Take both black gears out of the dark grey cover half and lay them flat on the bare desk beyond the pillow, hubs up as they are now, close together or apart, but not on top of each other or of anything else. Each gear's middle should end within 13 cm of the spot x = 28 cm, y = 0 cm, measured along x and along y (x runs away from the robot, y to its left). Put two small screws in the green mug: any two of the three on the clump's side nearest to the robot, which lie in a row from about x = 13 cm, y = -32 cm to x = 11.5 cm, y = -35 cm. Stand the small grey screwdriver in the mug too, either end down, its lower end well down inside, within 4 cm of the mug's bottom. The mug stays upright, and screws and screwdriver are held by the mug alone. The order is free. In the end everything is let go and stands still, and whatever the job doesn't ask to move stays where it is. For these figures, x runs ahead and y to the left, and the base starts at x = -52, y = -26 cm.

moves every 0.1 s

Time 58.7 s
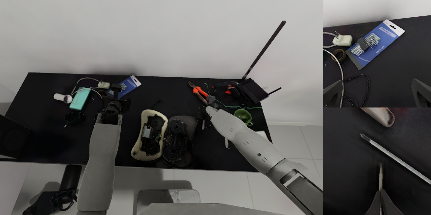C562 R567721352508593535597500476002e609638240 L445682359493561579599516497089e451650208 E500562

R501479500506500499498
R502470500508500498498
R510460500513497497498
R518454500516494497498e530493472
R532455498519490497498e543485467
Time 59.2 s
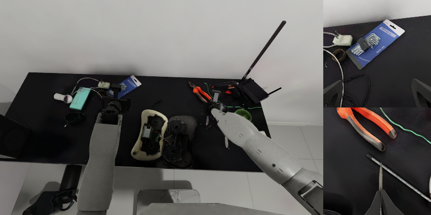C562 R571701354509583555598502481002e619635232 L445682359493561579599516497089e451650208 E500562

R540460496519488497498
R545465494520485497498
R550465497521485496498e558462471
R538474498516489496498e541471479
R539480496516488498498e538469479
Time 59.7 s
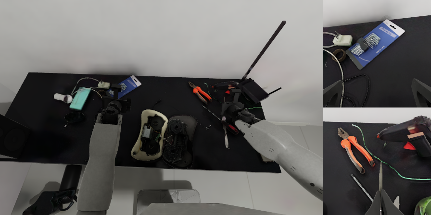C562 R588686354497563578600502501002e640623220 L445682359493561579599516497089e451650208 E500562

R540483497517486500498
R545489496518485501498
R551494497518486501498
R549500498516488501498
R542504497513489501498
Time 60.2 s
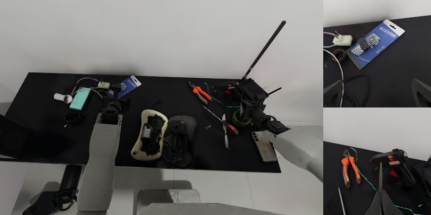C562 R607680354474534590596502527002e653611213 L445682359493561579599516497089e451650208 E500562

R527505497509492500498
R518505498505495500498
R506502499502498500498e497504497
R502501500e497504497
R499503499
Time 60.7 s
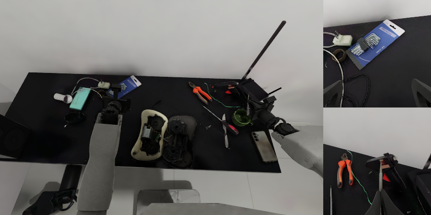C562 R615679354469527591595500533002e653610212 L445682359493561579599516497089e451650208 E500562

R496504498
R496504498
R497504498
R497503499
R499502499
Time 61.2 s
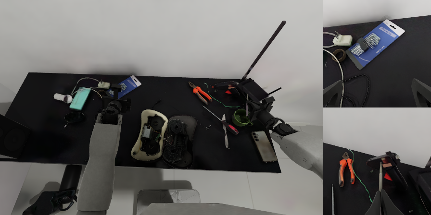C562 R614680353468528591594500533002e653611212 L445682359493561579599516497089e451650208 E500562

hold
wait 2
R500505500
R500509500
R500520500
R499529500
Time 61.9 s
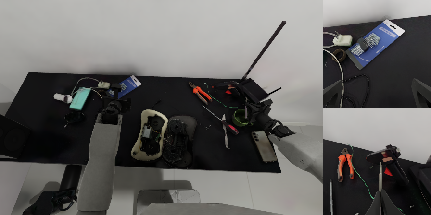C562 R614686353469529590594500533002e651613213 L445682359493561579599516497089e451650208 E500562

R499530502
R497528503500500501498
R498521504
R500516504
R500509503
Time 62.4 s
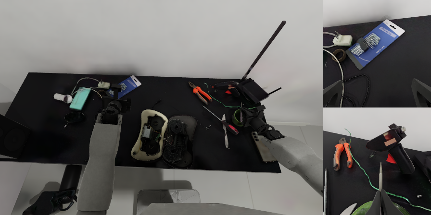C562 R614698352468529590594500533002e644620215 L445682359493561579599516497089e451650208 E500562

R500505503
R499501503
R500498503
R500497502
R500497502
R500497502
R500497502
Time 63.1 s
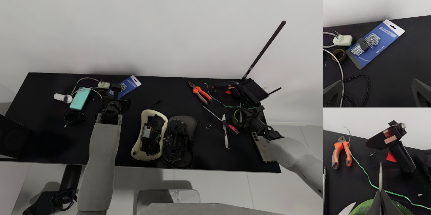C562 R614700353469529590594500533002e643621215 L445682359493561579599516497089e451650208 E500562

R500498501
hold
hold
hold
R500500501500499500526 L507501497499502500460
R500500501500499500526 L515502493499504500460
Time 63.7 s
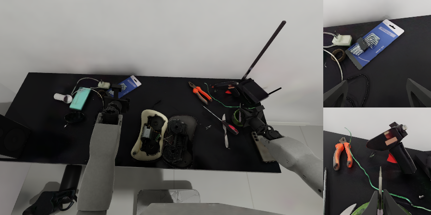C562 R613700353468529590594501534015e643621215 L447683359494562578599516495065e450650207 E500562

R502498497500500500520 L534506484497509499462
R504497492 L547509476495513499483
R506492483 L557512470493516499500
R511490474 L559512469493516499500
R515482466 L559510469494516499500
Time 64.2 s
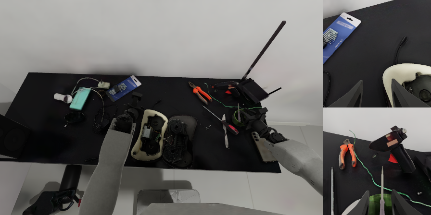C562 R613696348467528590594501534027e647618212 L471687348512568573596512473037e448650201 E500562

R517478462 L560509470494517499500
R515476463 L560510469494517499500
R514478466 L558510471494516500500
R509485475 L555510473495515500500
R506491483 L555511474495515499500
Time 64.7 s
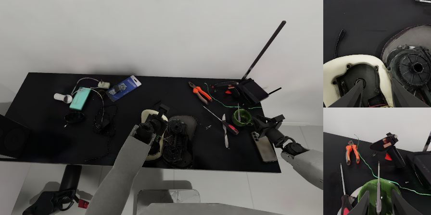C562 R620685333467528590594500534027e660601202 L503692332534574558584504445037e445649199 E500562

R503497491 L544513481496513499500
R500499497 L534516486497511500500
L520517492498508501500
L513514495498506501500
L508509498499504500500
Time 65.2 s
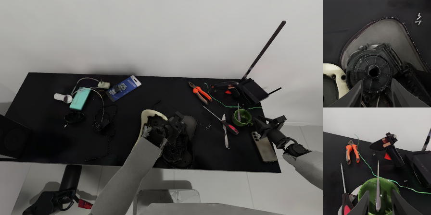C562 R621684332467529590594500534027e661599202 L520699323545577546572499431037e445650203 E500562

L505506500500503500500
L502503501
Le504501499
Le504501498
hold
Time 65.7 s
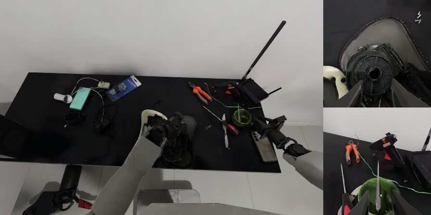C562 R621684332467529590594500534027e661599202 L520700324545577545571500429037e445650204 E500562

hold
L502500499
hold
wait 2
L501502501
L502504503
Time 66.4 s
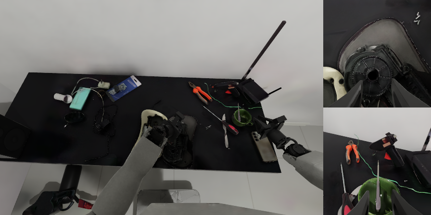C562 R621684332467529590594500534027e661599202 L521701324546577545570499429037e445650204 E500562

L502504504
L502504505
L503503507
L503501507
L503501507
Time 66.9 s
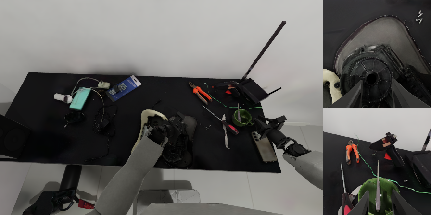C562 R621684332467529590594500534027e661599202 L522703325546577544570499429037e447650205 E500562

L503502507
L502503506
L502502506
L503502506
L502502506e509501502
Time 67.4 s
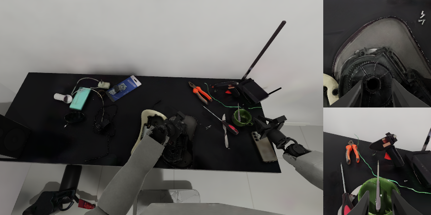C562 R621684332467529590594500534027e661599202 L523705327546577544570499429037e449650207 E500562

L501502505e508501500
L502501502
L501503501
L500504500
L500503501
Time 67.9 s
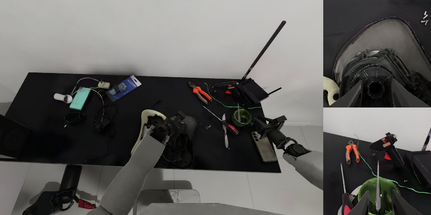C562 R621684332467529590594500534027e661599202 L524706328546577545571499429037e451650207 E500562

L500503501
L500503501
L499505500
L499506500
L498507499
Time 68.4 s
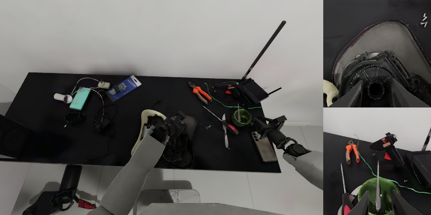C562 R621684332467529590594500534027e661599202 L524706329547576546570500429037e451650207 E500562

L500500500500500500500
hold
hold
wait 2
L499501500500500500463
L499501500500500500463
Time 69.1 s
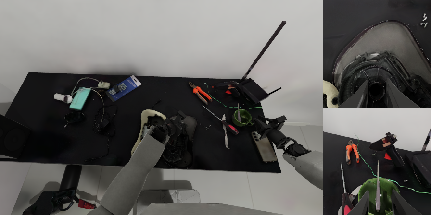C562 R621684332467529590594500534027e661599202 L524706329547576546570500429023e451650207 E500562

L500501500500500500477
L501501499500500500481
L500501499500500500481
L500501499500500500481
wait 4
L500497500
L500492500
L500480500
L500470501
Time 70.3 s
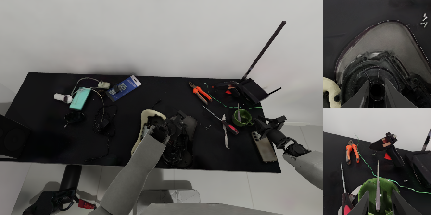C562 R621684332467529590594500534027e661599202 L524705328545576546571500429020e451650207 E500562

L496459510
L488457520
L474472539501498500490
L463483558502497501490
L459492565502496501490
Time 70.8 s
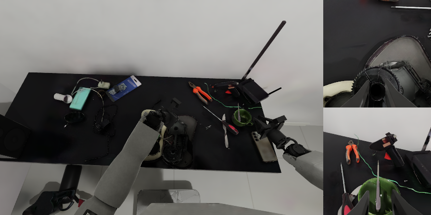C562 R621684332467529590594500534027e661599202 L515693341545577545572499431020e447649217 E500562

L459494563502497501490e494493546
L462494562502497500490
L463494561
L463492562501498500490
L460491564501497501490
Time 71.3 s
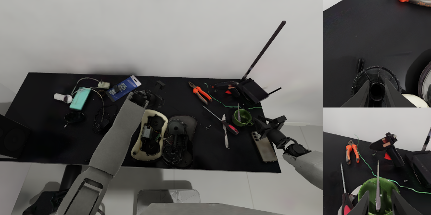C562 R621684332467529590594500534027e661599202 L499695364543578546574498433020e445646235 E500562

L460500562502496501490
L465509558502497500490
L476526541501497500490
L486535527
L498534514501499499490
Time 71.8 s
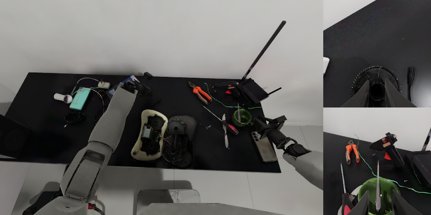C562 R621684332467529590594500534027e661599202 L482707387539578549578500438020e447639255 E500562

L503531508
L502519508
L502508509
L501501509
L501502507
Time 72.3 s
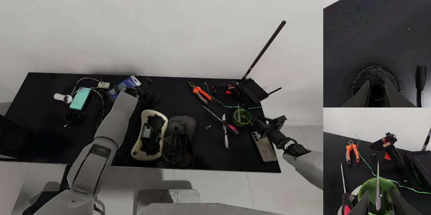C562 R621684332467529590594500534027e661599202 L483717387540577549578500438019e451637259 E500562

L501500505
L501498504
L501498503
L501498503
L500497503
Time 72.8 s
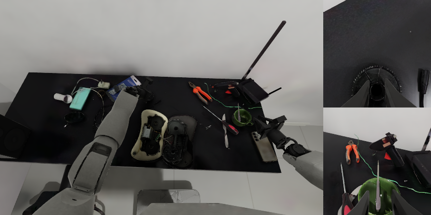C562 R621684332467529590594500534027e661599202 L483717388540577550578500438019e452636260 E500562

L500498502
L500498502
L500498502
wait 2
L500500500500499500519
L500500500500499500519
L500499500500500500517
hold
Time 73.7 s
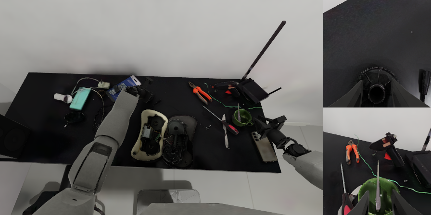C562 R621684332467529590594500534027e661599202 L483717389539577550579500438036e452636260 E500562

hold
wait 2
L499493499
L498485498
L497466495
L492453493500501500500
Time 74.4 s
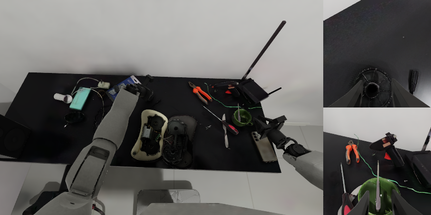C562 R621684332467529590594500534027e661599202 L484711388539578549578500438036e450638258 E500562

L497451477501502500500
L502455462501502500500
L514477442
L521499430498503500500
L524509425498503500500
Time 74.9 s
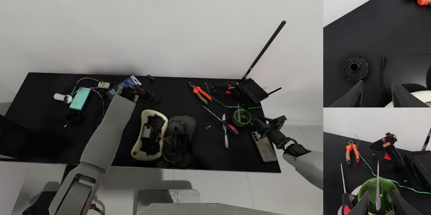C562 R621684332467529590594500534027e661599202 L488692368542577549576500435036e440644236 E500562

L526508424499503500500
L523504428
L523502429500502500500e500507437
L525502427e501504437
L525503425499502500500e502501436
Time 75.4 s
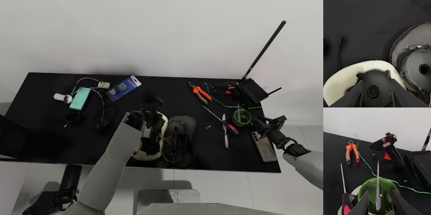C562 R621684332467529590594500534027e661599202 L498693340543576548574500433036e439649211 E500562

L527504423
L526502425499502500500
L525504429
L524506434499502500500
L518511447
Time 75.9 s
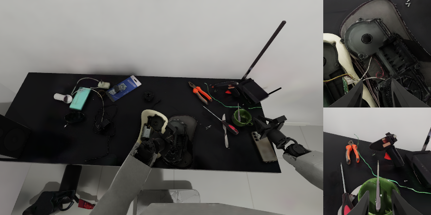C562 R621684332467529590594500534027e661599202 L510694306544578545572499431036e440646184 E500562

L514513458500502500500
L509511473
L506508483e508496482
L504505489e509497486
L504504492
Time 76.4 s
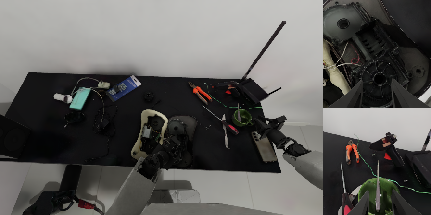C562 R621684332467529590594500534027e661599202 L514700293544578544571499430036e442643173 E500562

L503502494
L501501498
hold
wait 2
L501499501
L502501502
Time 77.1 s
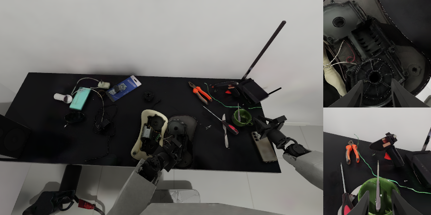C562 R621684332467529590594500534027e661599202 L515700292545578544571499430036e442643171 E500562

L502504504
L502503504
L502505504
L503504505
L503504504
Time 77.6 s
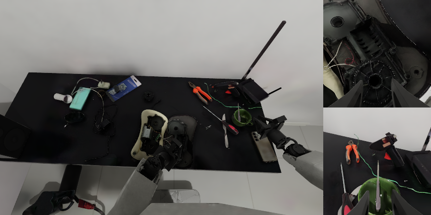C562 R621684332467529590594500534027e661599202 L516702293545578544571499430036e444643172 E500562

L503504504501501499500
L503505505
L502504504e509502500
L502503504e511502500
L504504504
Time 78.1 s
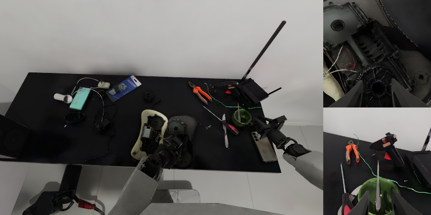C562 R621684332467529590594500534027e661599202 L517704295546577545570499429036e446644174 E500562

L503504503
L501505501
L501503502
L501503502
L501504501
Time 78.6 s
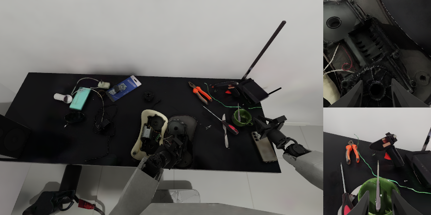C562 R621684332467529590594500534027e661599202 L517706295546577545570499429036e447645174 E500562

L501503501
L501504500
L500505500e507500498
L499506500e508500497
L500507499
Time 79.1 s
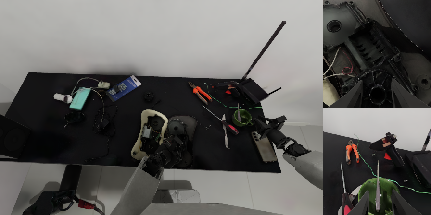C562 R621684332467529590594500534027e661599202 L518706296547576545570499429036e449645174 E500562

L499507498
L498509497
L498509497
L500500500500500500500
hold
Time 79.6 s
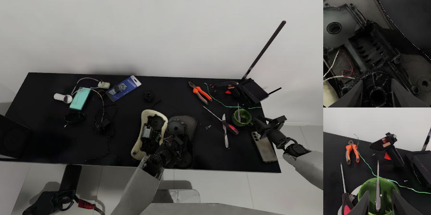C562 R621684332467529590594500534027e661599202 L518706297547575546570500428036e450645174 E500562

hold
L500502499
L499501498
L497500497
L496500495
L494502494
L496503495
L497503497
L498502498
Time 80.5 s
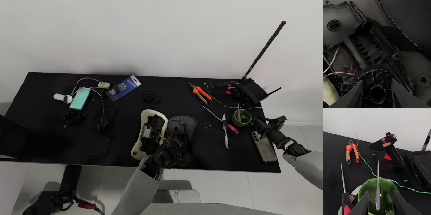C562 R621684332467529590594500534027e661599202 L518706295547575546570500429036e449644173 E500562

L498502498
L498502498
L498502498
L498502499
L498501499
L499501499
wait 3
L499501499500500500463
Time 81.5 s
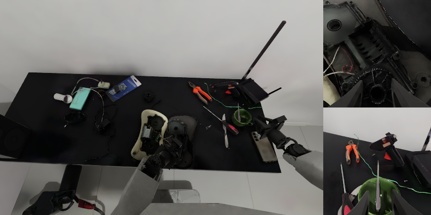C562 R621684332467529590594500534027e661599202 L517706295548575546570500428036e449644173 E500562

L499501500500500500463
L501501499500500500477
L501501499500500500481
L500501500500500500481
L500501500500500500481
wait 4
L500497500
L501492500
L500481500
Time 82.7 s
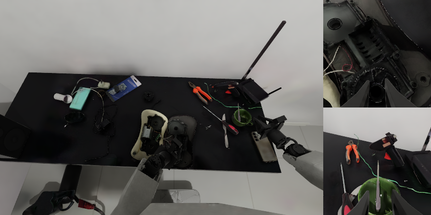C562 R621684332467529590594500534027e661599202 L517706295547575546570499429020e449644172 E500562

L500470501
L497459509
L493454518
L481468538502499499490
L470481557503498500490e498511538
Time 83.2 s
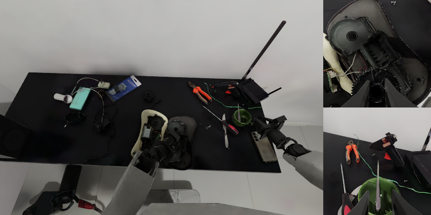C562 R621684332467529590594500534027e661599202 L511693301547577544571498429020e445645177 E500562

L465490566503498500490e499512547
L467492563502498500490
L471492561
L471491561502499499490
L465492563503498500490
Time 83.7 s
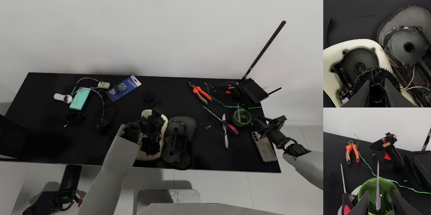C562 R621684332467529590594500534027e661599202 L493694328544578545574498433020e442649199 E500562

L466491564503498500490
L470491562502499499490
L469490563503499500490
L468489563503499500490
L467489563503498500490
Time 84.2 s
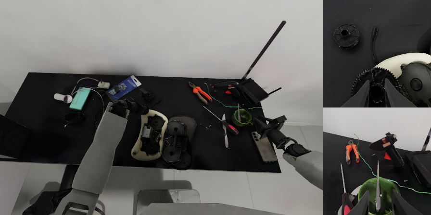C562 R621684332467529590594500534027e661599202 L478695352541578547576499435020e439648220 E500562

L469500560503498499490e502491552
L472510557503499499490
L482525540501499499490
L494533527
L503532515501500499490
